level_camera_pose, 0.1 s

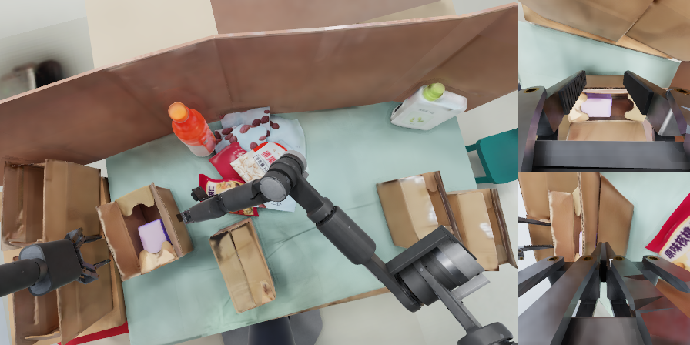R -200 698 -34, -69 70 -19, 61 70 38, 0. L -396 673 -117, 0 100 1, -40 0 92, 55. Camera 868, 0 99 12, 100 0 0
R450675241431570481561570538000 L401668221500600501460500592055

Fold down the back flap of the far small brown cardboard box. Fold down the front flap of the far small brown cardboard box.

R447675240431570481560570538000 L402671221500600500460500591055
